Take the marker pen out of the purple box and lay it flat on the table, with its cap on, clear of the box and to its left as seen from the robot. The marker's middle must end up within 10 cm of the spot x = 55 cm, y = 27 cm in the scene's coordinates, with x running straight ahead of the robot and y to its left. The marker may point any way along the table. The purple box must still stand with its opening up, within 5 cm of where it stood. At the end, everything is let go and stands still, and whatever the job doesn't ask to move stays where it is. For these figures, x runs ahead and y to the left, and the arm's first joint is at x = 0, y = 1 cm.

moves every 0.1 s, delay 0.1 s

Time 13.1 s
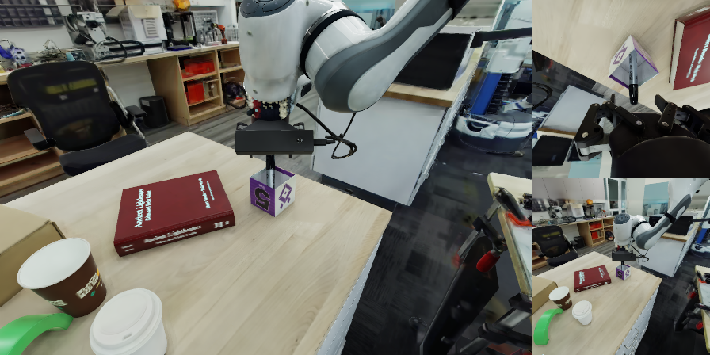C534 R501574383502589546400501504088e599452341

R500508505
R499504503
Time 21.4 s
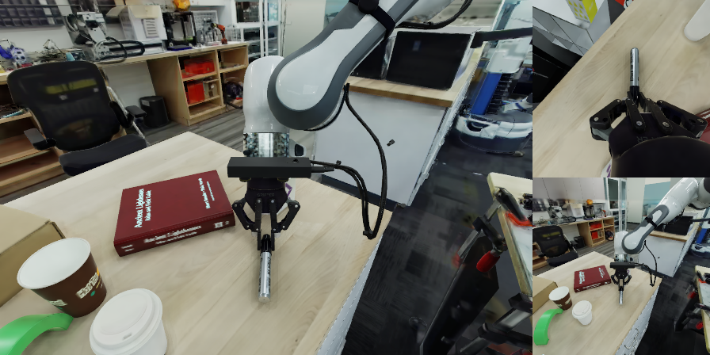C534 R496597333499589455400500504022e595469357

R500498502500501500523
R500489501500501500523
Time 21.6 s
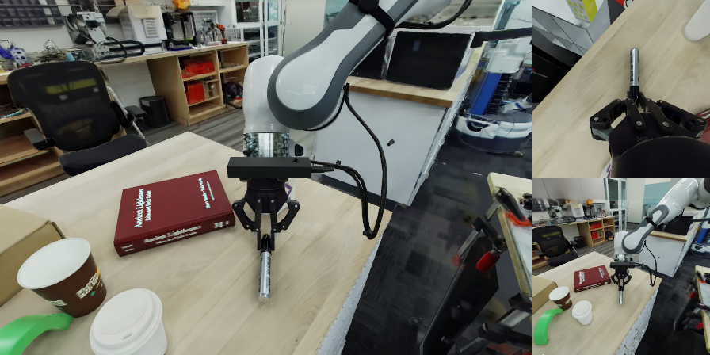C534 R496597333498589455400500504030e595469357

R501479500500500500514
R504461499500500500505
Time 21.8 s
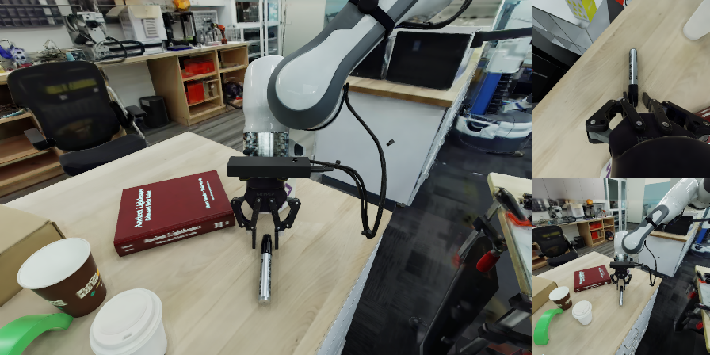C534 R496596334498589455400500504045e595469357

R508443497
R516430495
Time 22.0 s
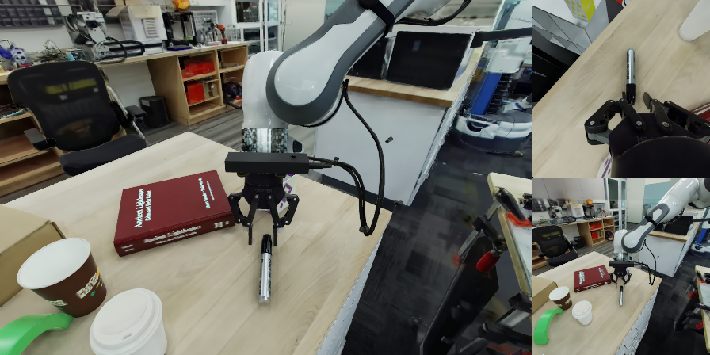C534 R494592334496590456400498504044e596466357

R525423494
R532434494499501497500
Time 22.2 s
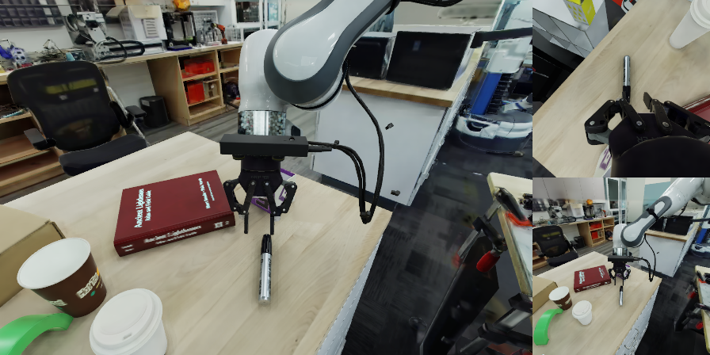C534 R493582334496589455400497504044e599461355

R536447494499501496500
R533468494499500496500
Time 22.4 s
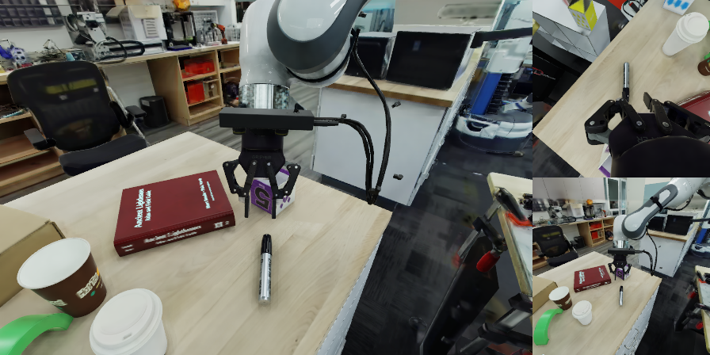C534 R495573334496590456400497504044e603456353

R527483493499500497500
R522491493499500497500
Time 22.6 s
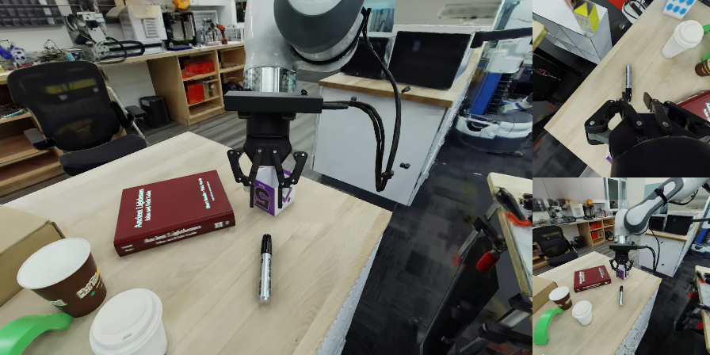C534 R498570334496590457400498504044e605453352

R518494492498500497500
R515494493
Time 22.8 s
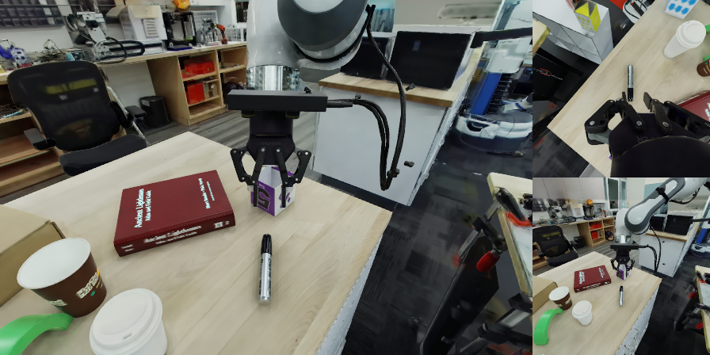C534 R499570334497590457400499504044e605452352

R514493494
R512492495
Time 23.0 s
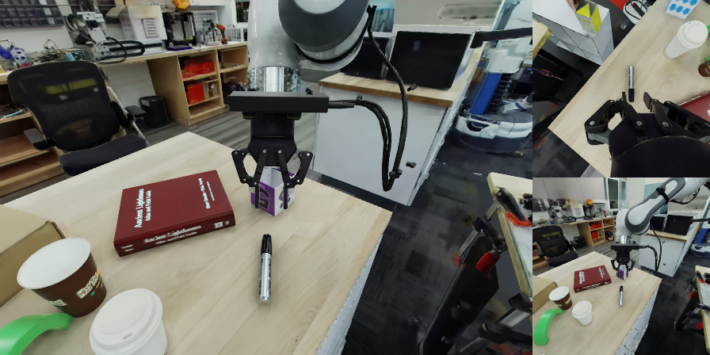C534 R500570333498590456400499504044e606452352

R509493497
R506495498
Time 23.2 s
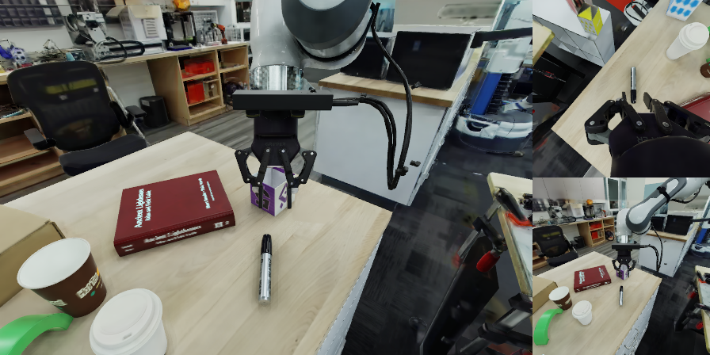C534 R502569333498589455400500504044e607451352

R503498499
hold
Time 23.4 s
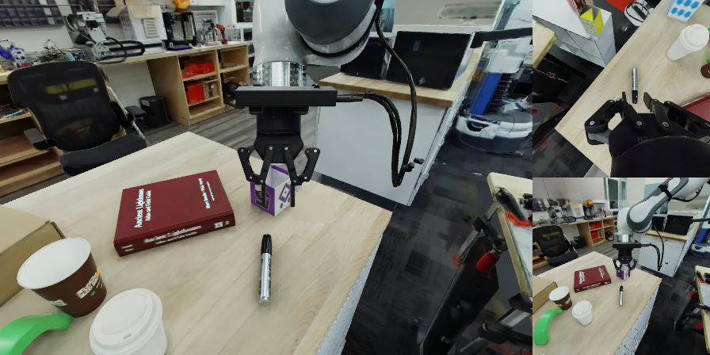C534 R503568332499589455400501504044e607450351

hold
R498501500
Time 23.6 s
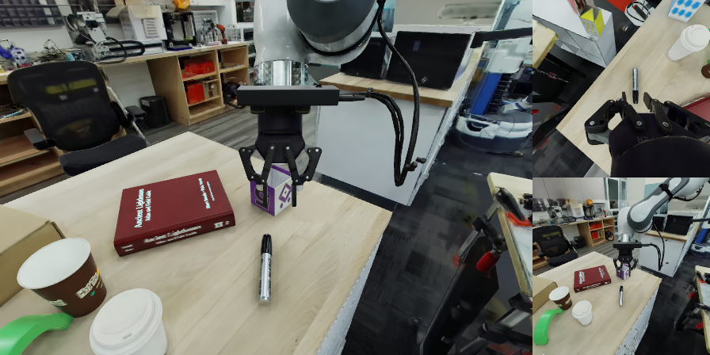C534 R503568332499589455400501504044e608450351

R497501501
R497501501
R497501501
R497501500
R497501500
R497501500
R497501500
R497501500
R497501500
R497501500
R497501500
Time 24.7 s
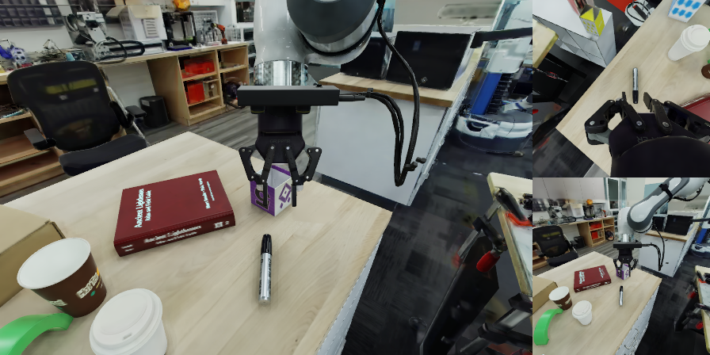C534 R503568332499589455400501504044e608450351

R498501500
hold
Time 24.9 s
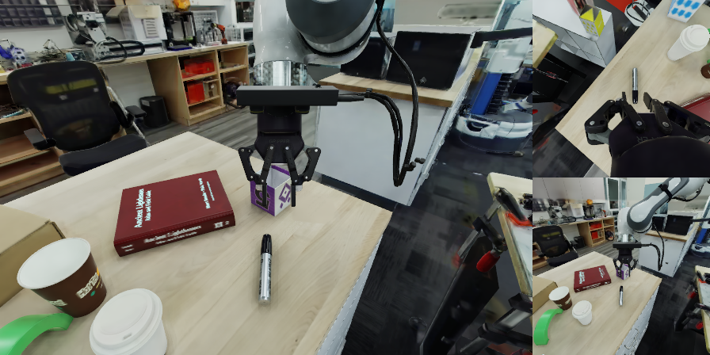C534 R502568332499589455400500504044e607450351

hold
hold
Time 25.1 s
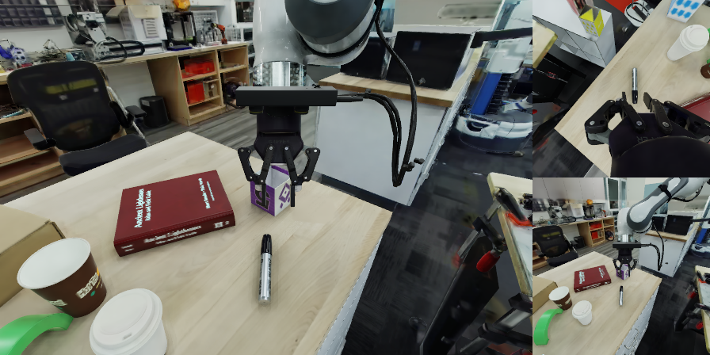C534 R502568332499589455400500504044e607450351

hold
hold
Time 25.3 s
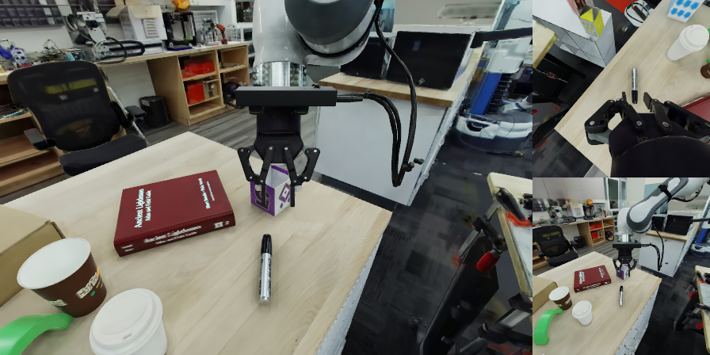C534 R502568332499589455400500504044e607450351

hold
hold
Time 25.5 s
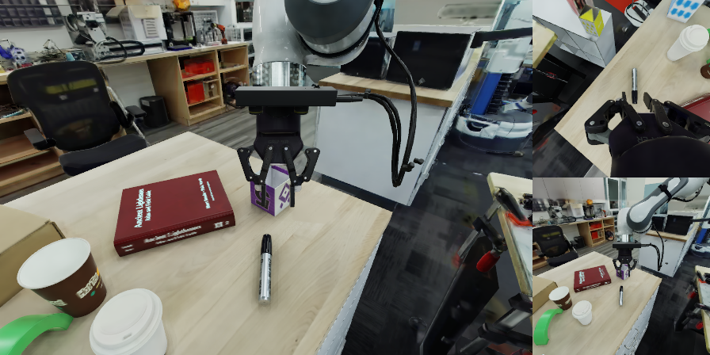C534 R502568332499589455400500504044e607450351

hold
hold
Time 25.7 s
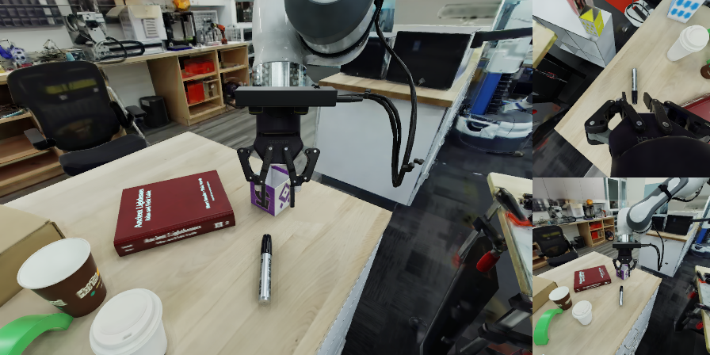C534 R502568332499589455400500504044e607450351

hold
hold
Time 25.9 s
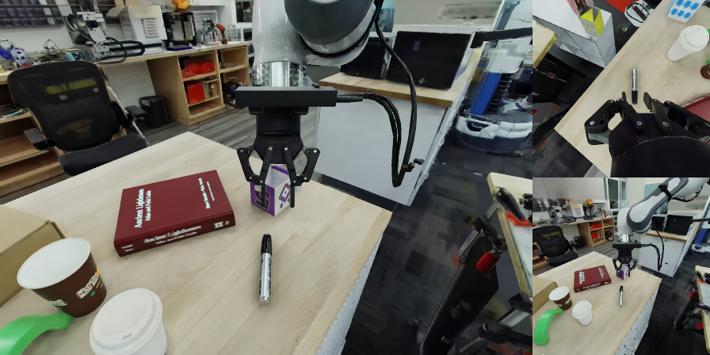C534 R502568332499589455400500504044e607450351

hold
hold
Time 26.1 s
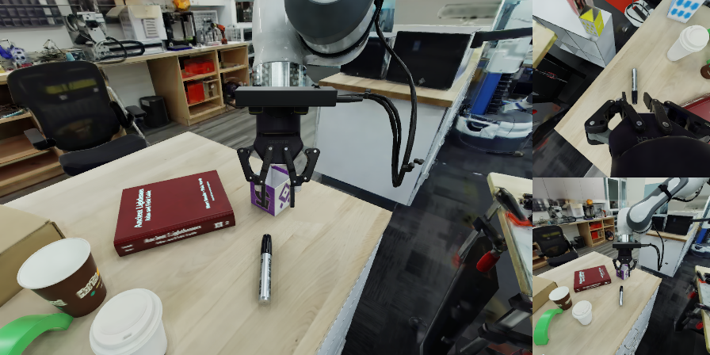C534 R502568332499589455400500504044e607450351

hold
hold
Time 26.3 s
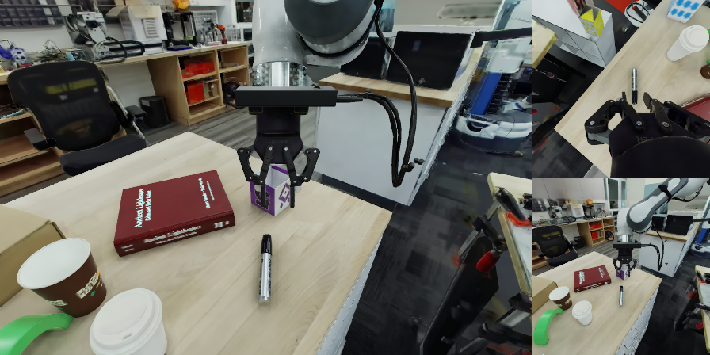C534 R502568332499589455400500504044e607450351

done
